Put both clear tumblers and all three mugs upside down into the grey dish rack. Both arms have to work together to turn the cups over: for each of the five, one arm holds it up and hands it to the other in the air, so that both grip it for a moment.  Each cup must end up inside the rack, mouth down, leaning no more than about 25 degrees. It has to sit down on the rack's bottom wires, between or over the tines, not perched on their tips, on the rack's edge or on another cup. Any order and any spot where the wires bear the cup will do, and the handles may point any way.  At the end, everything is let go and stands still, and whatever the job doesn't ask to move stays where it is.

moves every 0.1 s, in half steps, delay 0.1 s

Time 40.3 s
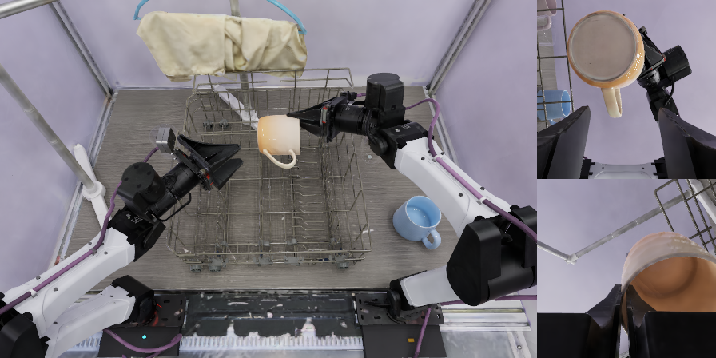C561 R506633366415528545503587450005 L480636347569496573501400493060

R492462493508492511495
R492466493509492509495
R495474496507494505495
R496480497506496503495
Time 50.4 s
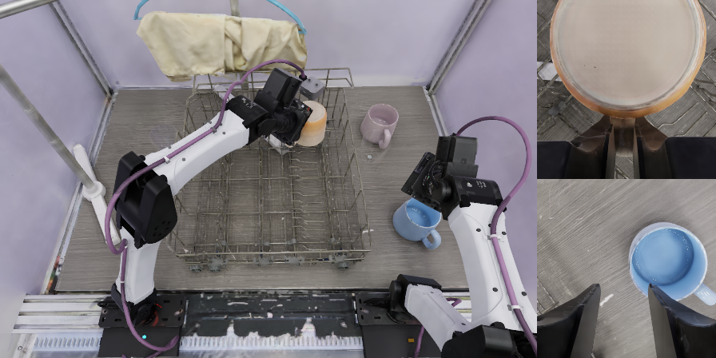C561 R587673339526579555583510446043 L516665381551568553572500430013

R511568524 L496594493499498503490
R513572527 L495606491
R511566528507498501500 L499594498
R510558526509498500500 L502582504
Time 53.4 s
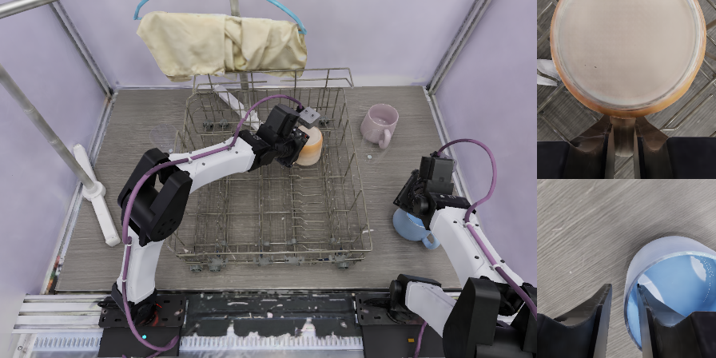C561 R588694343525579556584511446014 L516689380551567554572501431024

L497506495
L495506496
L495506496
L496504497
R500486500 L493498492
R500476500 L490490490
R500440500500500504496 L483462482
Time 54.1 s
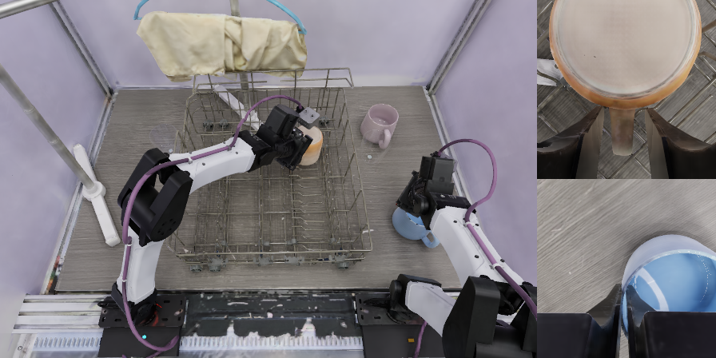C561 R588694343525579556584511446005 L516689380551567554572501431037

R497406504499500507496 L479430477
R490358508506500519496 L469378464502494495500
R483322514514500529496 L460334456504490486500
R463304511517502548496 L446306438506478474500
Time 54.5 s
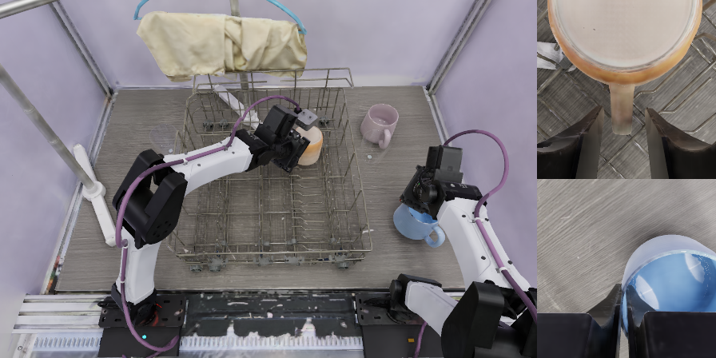C561 R587685342520583552583514446005 L513685376549570552573500431037

R441304500517500564496 L434308424506468465500
R414314497515500578496 L417334406502456453507
R397326499512498589496 L413356399497450445507
R378336514509496595496 L416380400495444432509
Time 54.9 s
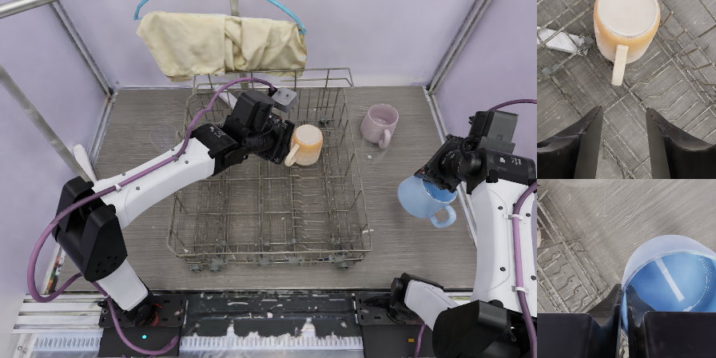C561 R582656344501580560576539447005 L503658365553558561580488442041

R369336528507496601496 L422386411496440418500
R359342547504494603496 L434400429497438406506
R351346561499494603496 L445408446496440397500
R334366572492488602496 L462416468494444389506
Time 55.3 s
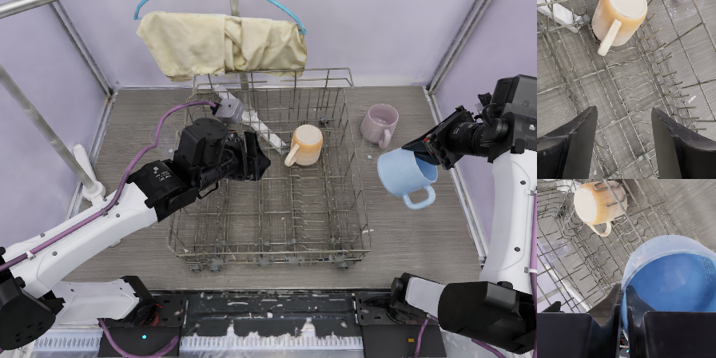C561 R567637350470573561554566448005 L490645349553542573583458464049

R328380578484486600496 L473422483494448385500
R323400581477486592496 L481426494492454381506
R321412582475484584496 L487424500493458379500
R315426571473484576496 L489422504496464384505
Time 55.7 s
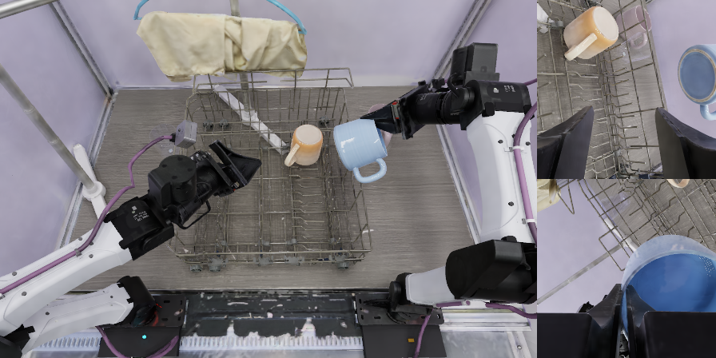C561 R543630362440563549530575441005 L486641343550522584560421485055

R313434559473482572496 L488420507498470387500
R325438538474484562496 L486424508500476409500
R338438525478484555496 L483428507503482426500
R379432511485488547496 L487438505504488450500
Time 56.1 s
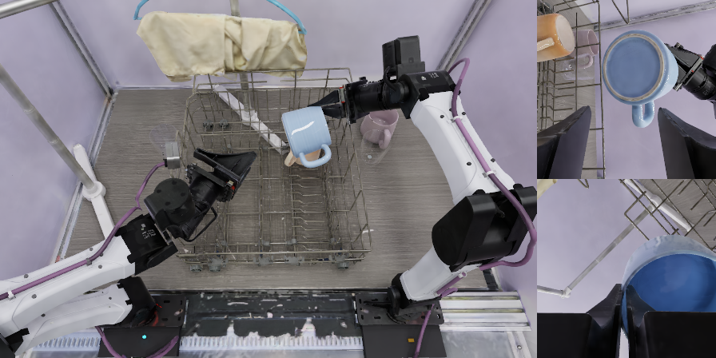C561 R516633372424555534517568428005 L486637343544505590521402495058

R412426505492490541496 L489456501506492469500
R450420500500492534496 L491470500504494482500
R469420494505492529496 L495480498504496491500
R483424493504492525496 L496486500503496494500
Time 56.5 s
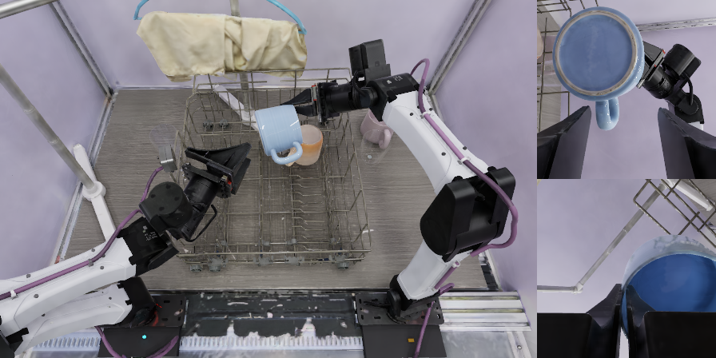C561 R503634373418550528512563423005 L485632344541497591506400494058

R486428492505492522496 L497488499
R485430490505492522496 L497490499
R485430490507492521496 L497496499
R487436489506492519496
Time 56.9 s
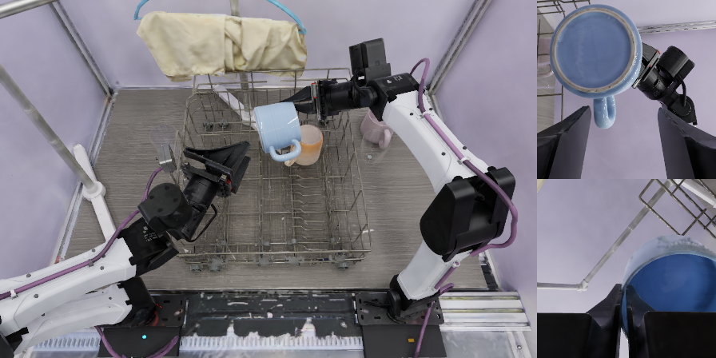C561 R503632374417548529510563423005 L484631344540495592504400493058

R489446488506492515496
R493464488503492510496
R496482489503494505496
R500496491
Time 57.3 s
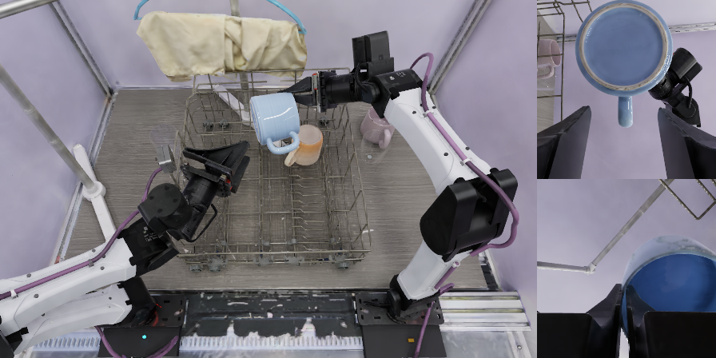C561 R501625374413541527507566425005 L484631344539495592503400493058

R502504495
R501506497
R501506497
R501506497
R501506497
R501506497
R501506497
R501506497
R501506497
R502504499
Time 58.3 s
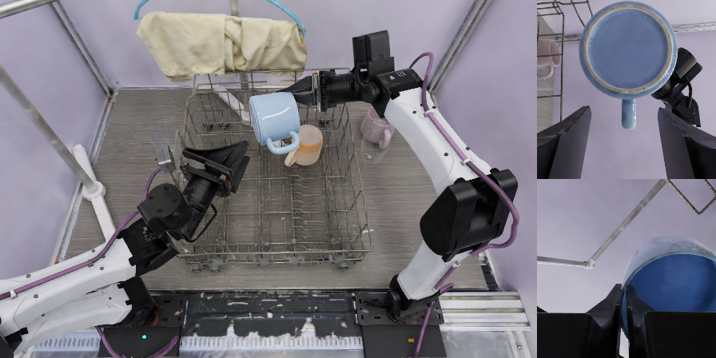C561 R501624373412540526508566425005 L484630344539495592503400493058

hold
hold
hold
hold
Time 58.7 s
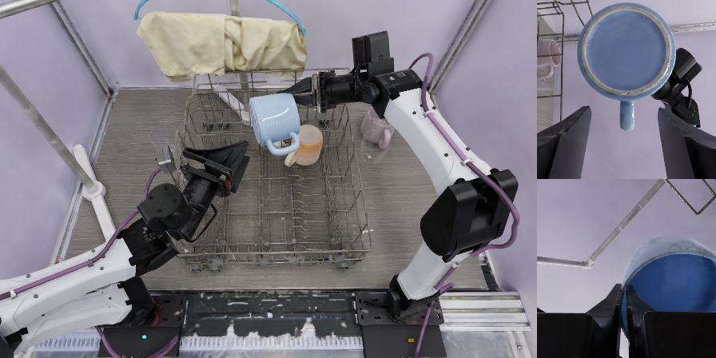C561 R501624373412540526508566426005 L484630344539495592503400493058

hold
hold
hold
hold
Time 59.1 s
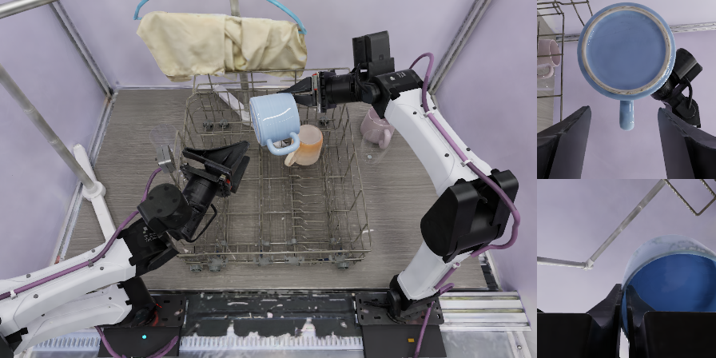C561 R501624373413540527508567426005 L484630344539495592503400493058

L509500504
L517498507
L540496515497500499500
L558490523
L575476532499498494500
L580458538501496490500
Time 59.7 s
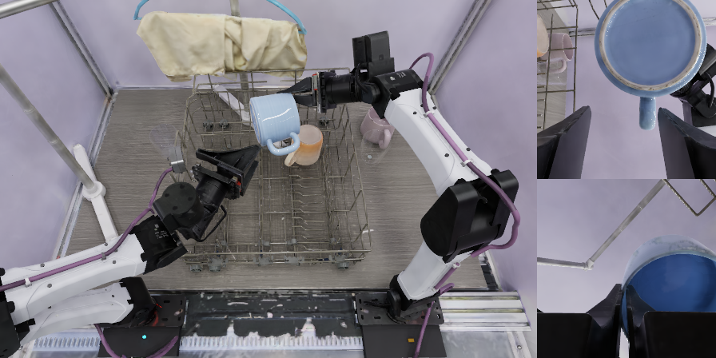C561 R501625373413541527508566426005 L490636345541501591509400497058

L569450540504494486500
R497500495 L559448541505496484500
R495498496 L536454533505496484500
R496498497 L523458526505496484500
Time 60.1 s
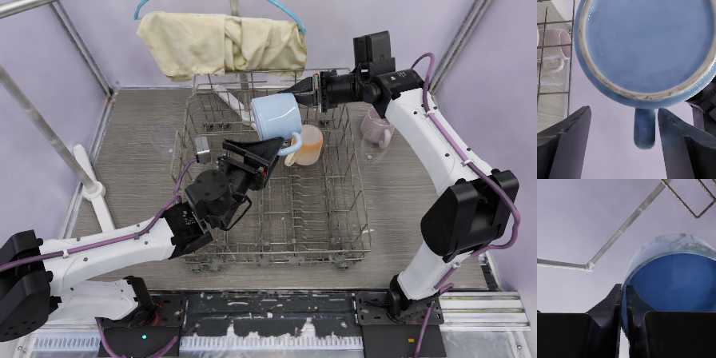C561 R502625373413541528508566426005 L501636350541502591510401497058

R498498496 L512458518505496484500
L506458515506496485500
L503460514504496486489
L502462512504496486489
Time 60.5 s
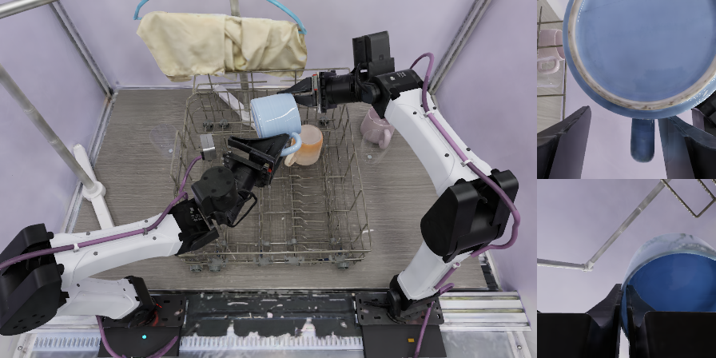C561 R501625373413541527508566426005 L503635351541501591509400497057

L502464512502496487491
L502466512502496487500
L501470511503496489500
L499482507502498492500
